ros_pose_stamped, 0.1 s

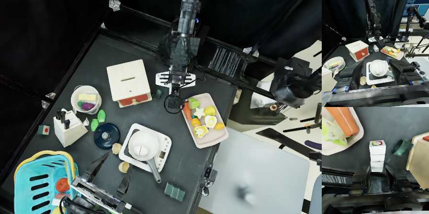R -43 -291 36, 7 -19 -98, 93 36 0, 37. L -6 75 207, -6 -98 -17, -100 5 4, 69. Camera -108 -1 700, 11 -24 -96, -91 -41 0
right_pose: {position: {x: -0.0427, y: -0.2908, z: 0.0359}, orientation: {x: 0.564, y: 0.820, z: -0.059, w: 0.082}}
right_gripper: {position: 0.0369}
left_pose: {position: {x: -0.0061, y: 0.0745, z: 0.2071}, orientation: {x: 0.537, y: -0.547, z: 0.432, w: 0.476}}
left_gripper: {position: 0.0686}

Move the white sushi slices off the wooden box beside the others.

right_pose: {position: {x: -0.0426, y: -0.2904, z: 0.0318}, orientation: {x: 0.559, y: 0.823, z: -0.059, w: 0.084}}
right_gripper: {position: 0.0227}
left_pose: {position: {x: -0.0061, y: 0.0745, z: 0.2073}, orientation: {x: 0.537, y: -0.547, z: 0.432, w: 0.476}}
